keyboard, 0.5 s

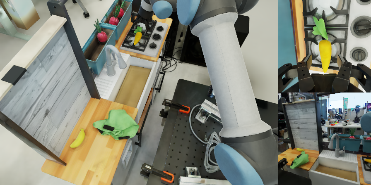R 7 750 918, -24 97 7, 92 25 -30, 55. Camera 1227, 0 83 55, 100 0 0

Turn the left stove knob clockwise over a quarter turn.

> d34 f16 s16 k1 q3 l7 x1
